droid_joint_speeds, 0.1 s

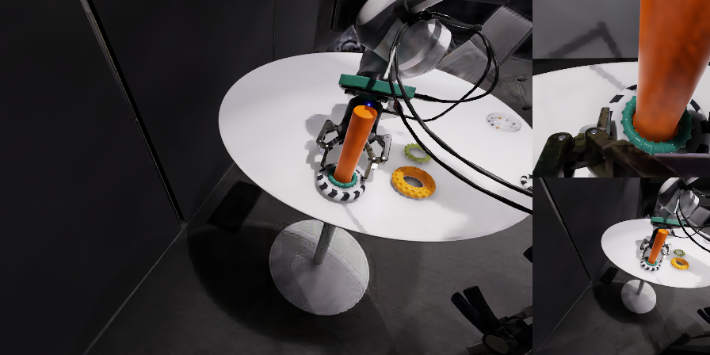R joints 0 61 5 -72 37 93 39, 575 208 37, -54 63 -56, 77 64 -2, 88. Camera 294 519 431, 62 -29 -73, -42 -91 0

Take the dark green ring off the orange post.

[0.00, 0.00, 0.00, 0.00, 0.00, 0.00, 0.00, 0.00]
